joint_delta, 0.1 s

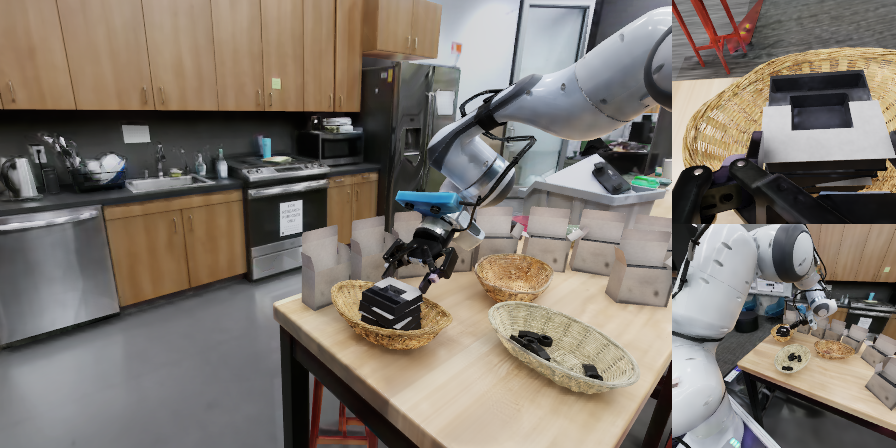R joints -17 31 9 -96 43 94 55, 581 95 89, -28 78 -56, 96 24 -15, 88. Camera 77 516 423, 84 -45 -31, -47 -88 1

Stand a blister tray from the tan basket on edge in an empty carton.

R491478505454530539437499
